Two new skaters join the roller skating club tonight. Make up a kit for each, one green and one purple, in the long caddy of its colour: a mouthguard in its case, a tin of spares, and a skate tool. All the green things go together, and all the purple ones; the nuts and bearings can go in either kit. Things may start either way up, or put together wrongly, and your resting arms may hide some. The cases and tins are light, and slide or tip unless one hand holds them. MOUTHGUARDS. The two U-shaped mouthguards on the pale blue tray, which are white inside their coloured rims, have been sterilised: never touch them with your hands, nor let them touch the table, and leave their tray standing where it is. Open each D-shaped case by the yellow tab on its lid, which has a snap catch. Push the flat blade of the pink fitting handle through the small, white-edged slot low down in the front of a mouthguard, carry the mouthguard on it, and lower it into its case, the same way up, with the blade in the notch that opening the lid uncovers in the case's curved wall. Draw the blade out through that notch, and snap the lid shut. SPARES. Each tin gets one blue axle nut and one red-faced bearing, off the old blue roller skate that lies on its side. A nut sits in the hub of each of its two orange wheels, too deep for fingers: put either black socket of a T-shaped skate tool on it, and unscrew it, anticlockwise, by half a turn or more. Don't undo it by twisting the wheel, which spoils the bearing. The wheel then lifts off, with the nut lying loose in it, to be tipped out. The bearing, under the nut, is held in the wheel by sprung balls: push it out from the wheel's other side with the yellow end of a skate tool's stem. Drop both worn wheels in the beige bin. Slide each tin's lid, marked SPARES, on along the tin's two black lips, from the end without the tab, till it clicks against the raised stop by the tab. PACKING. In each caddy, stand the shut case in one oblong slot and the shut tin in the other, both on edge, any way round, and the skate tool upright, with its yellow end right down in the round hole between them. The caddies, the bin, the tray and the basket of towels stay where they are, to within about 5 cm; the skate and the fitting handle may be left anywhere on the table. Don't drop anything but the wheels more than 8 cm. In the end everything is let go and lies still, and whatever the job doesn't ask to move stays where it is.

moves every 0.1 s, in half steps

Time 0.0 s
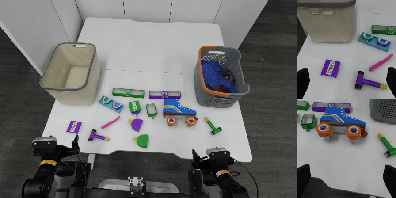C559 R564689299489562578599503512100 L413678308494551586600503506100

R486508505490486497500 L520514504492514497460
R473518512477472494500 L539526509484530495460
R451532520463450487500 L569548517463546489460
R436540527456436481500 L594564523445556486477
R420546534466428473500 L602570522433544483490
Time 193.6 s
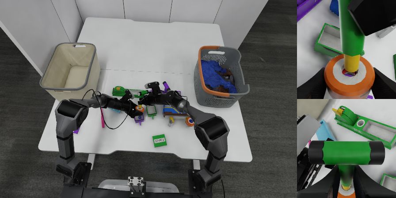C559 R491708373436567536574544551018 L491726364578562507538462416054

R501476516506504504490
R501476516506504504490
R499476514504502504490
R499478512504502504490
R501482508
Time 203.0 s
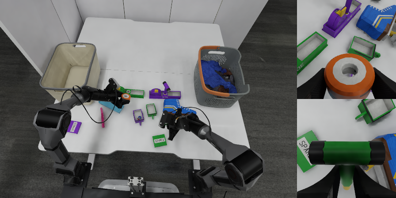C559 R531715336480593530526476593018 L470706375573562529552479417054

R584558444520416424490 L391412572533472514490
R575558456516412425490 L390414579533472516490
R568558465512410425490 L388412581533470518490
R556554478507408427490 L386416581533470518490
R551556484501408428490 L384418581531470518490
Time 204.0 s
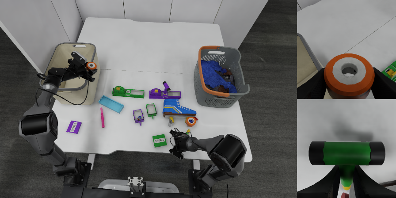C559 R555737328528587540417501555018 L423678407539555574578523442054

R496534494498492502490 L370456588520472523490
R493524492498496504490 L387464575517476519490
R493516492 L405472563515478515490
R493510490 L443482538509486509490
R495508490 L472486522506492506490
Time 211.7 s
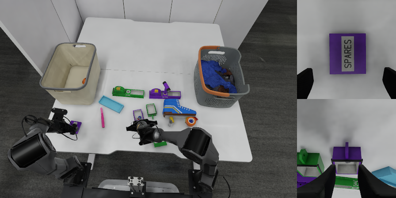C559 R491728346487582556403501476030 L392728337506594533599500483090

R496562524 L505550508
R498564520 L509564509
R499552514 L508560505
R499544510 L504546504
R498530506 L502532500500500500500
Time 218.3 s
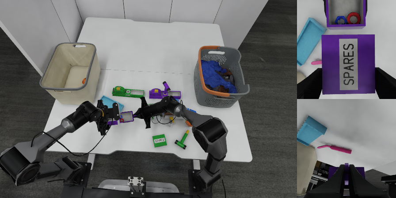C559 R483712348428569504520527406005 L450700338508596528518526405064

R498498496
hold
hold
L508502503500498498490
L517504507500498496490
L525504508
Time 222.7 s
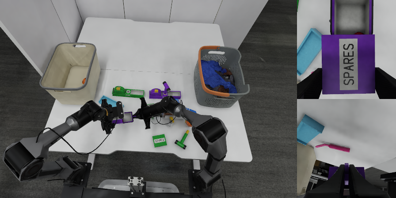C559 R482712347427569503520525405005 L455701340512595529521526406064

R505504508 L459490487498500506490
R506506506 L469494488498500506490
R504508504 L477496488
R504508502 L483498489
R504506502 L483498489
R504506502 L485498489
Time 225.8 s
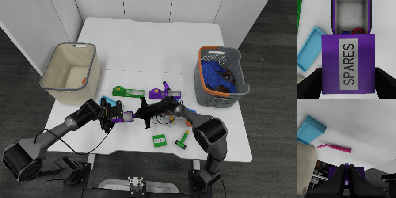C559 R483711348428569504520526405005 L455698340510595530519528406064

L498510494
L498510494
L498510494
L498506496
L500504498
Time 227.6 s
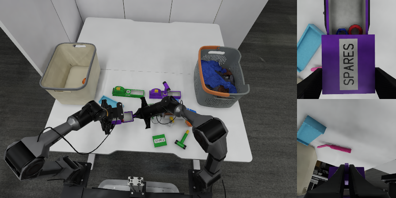C559 R483712348428569504520526405005 L454702339508596528518526405064

L497502510502500498490
L499500510
L501500508
L504502506
L508502503
L510504501
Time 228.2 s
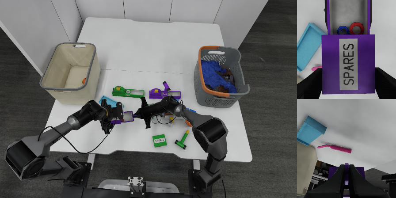C559 R483712348428569504519526405005 L454703340507596528518526405064

L514504503502500494490
L516506505503500490490
L516506505503502490490
L517506507503502490490
L510504505501500492490
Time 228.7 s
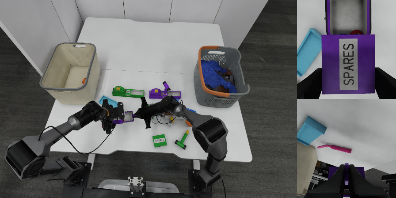C559 R483712348428569504519526405005 L456703341511595529518527405064

L506504504
L504504502
L502504502
L502504502
hold
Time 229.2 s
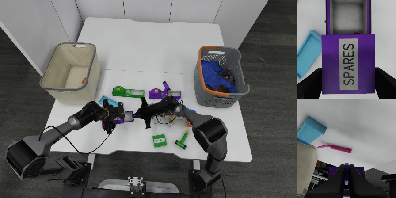C559 R483712348428569504519526405005 L457704341513595529519527405064

hold
hold
hold
R493496492500498502496 L506500502
R489492487498496504496 L514498501500502498490
R485488483496494506496 L524496504502502496490
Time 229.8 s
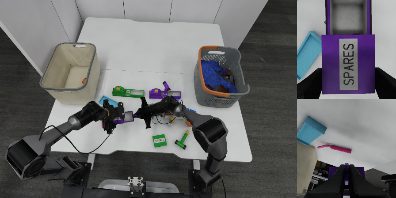C559 R483712348428569504520526406005 L457704341513595529519526405064

R480482477495492508496 L533496508504502496490
R480484479496494506496 L539492513505502492490
R483484481496494506496 L539488517507500489490
R483484483496494506496 L542486521509502485490
R483484481496494506496 L548482524513502483490
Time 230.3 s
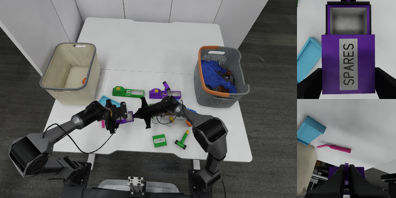C559 R483712348428569504520526405005 L461705342515594529519526405064

R482482479496494506496 L550478524513504481490
R478482478496494506496 L554476524513504481490
R476482474494494506496 L562476523511502489490
R474480474494494506496 L570474523510500497490
R472478472497492508496 L570474523511502489490
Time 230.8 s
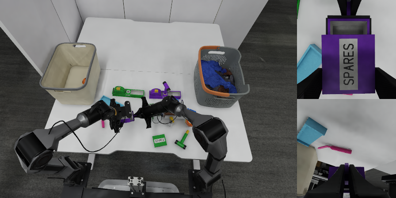C559 R484712349428569504520526405005 L465706343515594529520526406064

R476480476496492506496 L554474522512504479490
R480484477496494506496 L552476522511502485490
R480484477496494506496 L562476521510500495490
R480486479496494506496 L564472525511500489490
R485488481496494504496 L554468526515502483490
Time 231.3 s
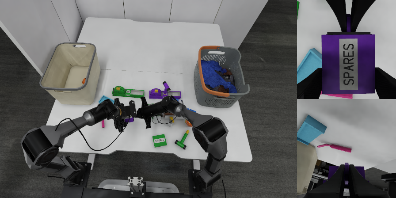C559 R483711348427569504520526405005 L469706344513595529519526405064

R485488481496494504496 L552468524514504479490
R485488481496494504496 L550468524514504479490
R485488481496494504496 L550468524514502479490
R483488481496494504496 L550468524514502479490
R489492487498496502496 L537474517511502485490
R494496494500498500496 L523482510507502491490
R500500500502500500496 L510488505504500496490
R504504506504502498496 L498494498500500502490
R502504504 L498494498
R502504504 L500494500
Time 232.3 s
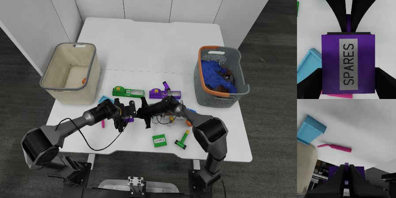C559 R483712348427569504519526405005 L469706344513595529519526405064

R504504504 L500494500
R504504506 L502492500
R504504506 L502492500
R504504506 L502492502
R504502506 L502494502
R504502506 L502494502
R504502506 L504494502
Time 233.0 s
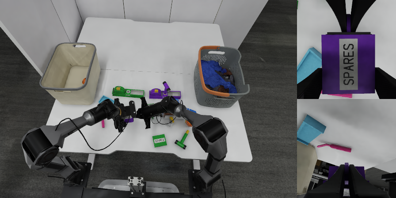C559 R482712348427568504519526405005 L469706344512595528519526405064

R504502506 L502494502
R504502506 L502494502
R504504506 L502496500
R502504504
R502504504
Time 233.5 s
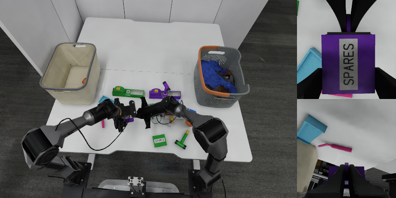C559 R483711348427568505519527406005 L469706344512595528519526405064

R502504504
R502504504
R502504504
R502504502
R502504502
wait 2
L502498500502500498520
L502498500502500498520
L500500500500500500513
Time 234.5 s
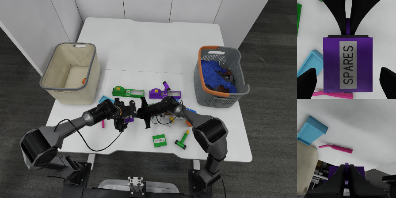C559 R483712349428569505519527406005 L470704344514594530519527406082

L494508500
L494508500
L494508500
L494508500
L494508500
L496506500
L496504500
hold
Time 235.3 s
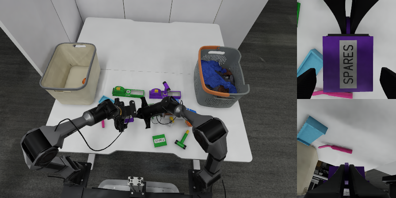C559 R483712349428569505519527406005 L470705344513595529519527406082

hold
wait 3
L497474490
L495450482
L490428477
L492418471
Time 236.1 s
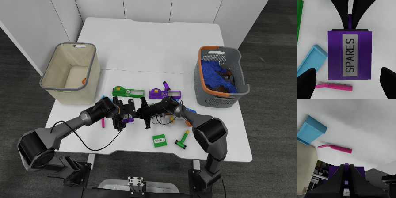C559 R483712348428569505519527406005 L468698342511595529520526406082

R517496509517498493496 L496442476
R534492520537498485496 L499468484
R563480539568496473496 L501488490
R584468556592492465496 L504492494
R595456565603490456496 L504492494
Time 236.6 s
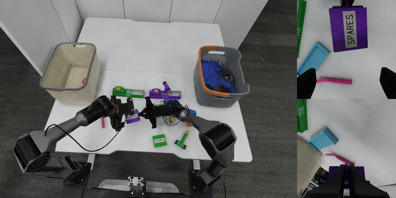C559 R493710353437573526528552420005 L467693341511595529519526406082

R599448567605490450496 L504492494
R601442567604490444496 L504492496
R601438567602490440496 L502496496
R604438570597490432496
R606438570595492427496
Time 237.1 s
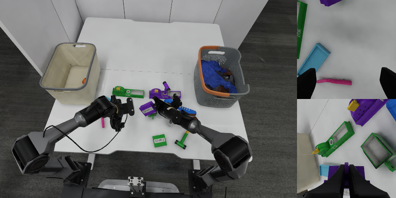C559 R511703363457564563556574463005 L468692340512595529519527406082

R612448570588496419496
R613458568582500416496
R609472566570500412496
R601488563559502411496
R590508555546502416496
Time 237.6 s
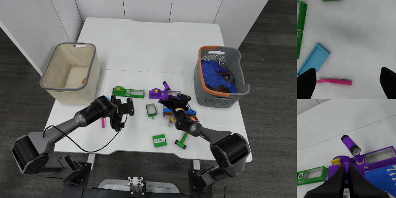C559 R534701376487542590593536497005 L468692340513595529519527406082

R580516548538502423496
R561514538529500438496
R546508531522500450496
R527502518516498469496
R515496509511498483496
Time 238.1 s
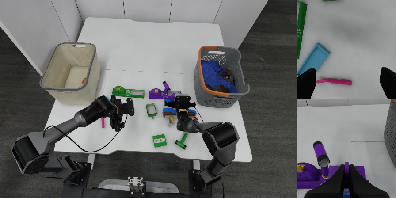C559 R544706382499532595600503500005 L468692340513595529519527406082

R506494506507498491496
R504492504506500494496
R504492504506500494496
R504492504506500494496
R504492504
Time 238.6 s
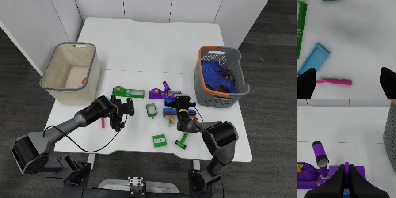C559 R544706382499531595600501501005 L468692340513595529519527406082

R504494502
R502494502
R500494502
R498496500
R498496500
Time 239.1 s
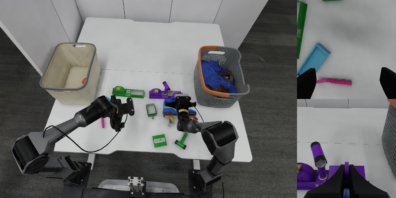C559 R545705383500530595600500500005 L468692340513595529519527406082

R498496500
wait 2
R497500516
R498500532
R498502558
R498506574
R497514568
R498520556
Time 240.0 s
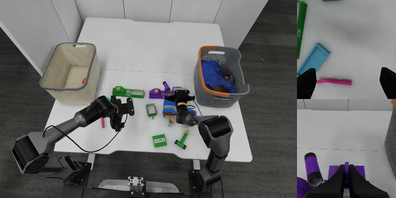C559 R545706394500529596600499500005 L468692340513595529519527406082

R499528534
R499532518
R499530508
R498522506
R500512506
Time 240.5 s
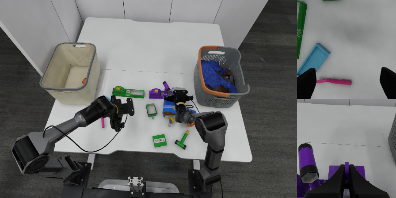C559 R544713396499531595600498501005 L468692340513595529519527406082

R500508506
R500504502
R500500498
R499500492
R497502488498500504496
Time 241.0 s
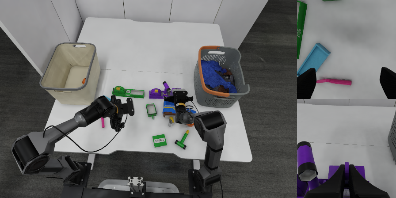C559 R545715396500530595600498501005 L468692340513595529519527406082

R497504492492500505496
R498500500486500505496
R499500508480500504496
R499504514474500504496
R501504518472502502496
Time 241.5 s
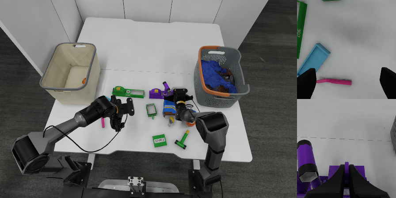C559 R544715397499539592600499502005 L468692340513595529519527406082

R501504518470502502496
R501506516472502502496
R501506516474502504496
R499510516478500504496
R499516514480500504496
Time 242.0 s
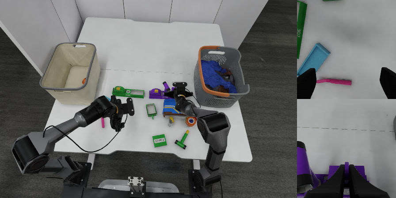C559 R545717401500554584600499501005 L468692340513595529519527406082

R497516512484500503496
R497518510488500503496
R496512506492500505496
R496506504494500504496
R498502502
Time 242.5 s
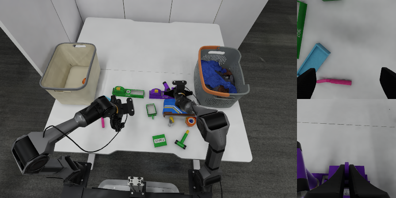C559 R545719402500558582600498501005 L468692340513595529519527406082

R496502502
R496502502
R496502500
hold
R498502500498500502519
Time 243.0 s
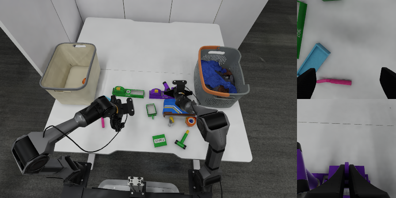C559 R544719402500559581600500501007 L468692340513595529519527406082

R498502500500500502519
R498502500500500500513
hold
hold
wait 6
R499482490
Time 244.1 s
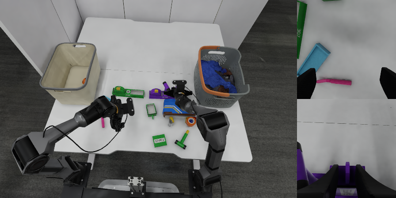C559 R544719402500559581600500501023 L468692340513595529519527406082

R500464478
R505446456498498500500
R505438437496496502500
R517464410488492505500
R530492389483490509500
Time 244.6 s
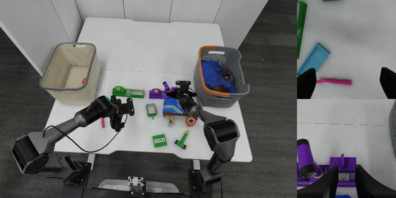C559 R547710391498561579600501501023 L468692340513595529519527406082

R540514369473488516540
R549520358468488523540
R531510385470484522540
R527510406467488513521
R529512400456490507508
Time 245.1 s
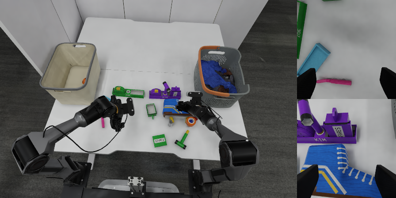C559 R555711369483574565598516507078 L468692340513595529519527406082

R541518385441494492500
R549520376430494477500
R543514401437494469500
R536506423447494464500
R521500454468496476500
